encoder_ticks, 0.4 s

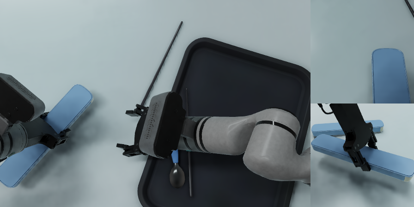R joints 28 114 -121 -104 -137 -65 163, 298 65 80, 24 64 -73, 94 -34 1, 64. L joints -37 -54 151 109 112 33 -194, 327 218 60, 30 -29 -91, -71 -71 -1, 50. Camera 155 27 826, 25 -3 -97, -10 -99 0
2362,3340,673,862,493,1312,3904,64,1625,1439,3769,3287,3322,2418,-161,50

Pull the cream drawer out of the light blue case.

2413,3346,627,938,501,1388,3916,64,1629,1446,3732,3115,2898,2457,447,8
